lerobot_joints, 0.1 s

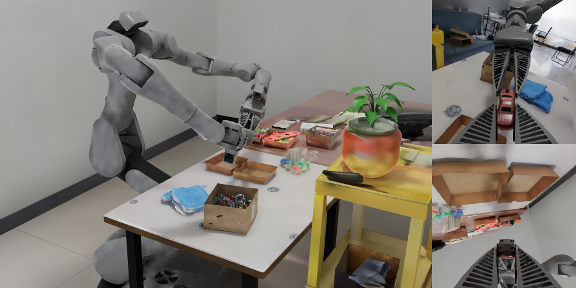R joints 29 -50 -139 -91 -94 -21 -55, 438 20 180, -14 93 -33, -97 -8 21, 27. L joints 57 67 20 -109 -52 28 -61, 431 75 176, 6 -90 -43, -95 -18 25, 26. Camera 965 -1730 818, -32 88 -34, 94 34 0
{"right_j1.pos": 29.1, "right_j2.pos": -49.6, "right_j3.pos": -139.4, "right_j4.pos": -90.8, "right_j5.pos": -94.4, "right_j6.pos": -21.3, "right_j7.pos": -54.6, "right_grip.pos": 23, "left_j1.pos": 57.0, "left_j2.pos": 67.1, "left_j3.pos": 19.5, "left_j4.pos": -109.4, "left_j5.pos": -52.3, "left_j6.pos": 28.4, "left_j7.pos": -61.4, "left_grip.pos": 22}

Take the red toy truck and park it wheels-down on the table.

{"right_j1.pos": 29.1, "right_j2.pos": -49.6, "right_j3.pos": -139.4, "right_j4.pos": -90.8, "right_j5.pos": -94.4, "right_j6.pos": -21.3, "right_j7.pos": -54.6, "right_grip.pos": 18, "left_j1.pos": 57.0, "left_j2.pos": 67.1, "left_j3.pos": 19.6, "left_j4.pos": -109.4, "left_j5.pos": -52.4, "left_j6.pos": 28.4, "left_j7.pos": -61.3, "left_grip.pos": 18}
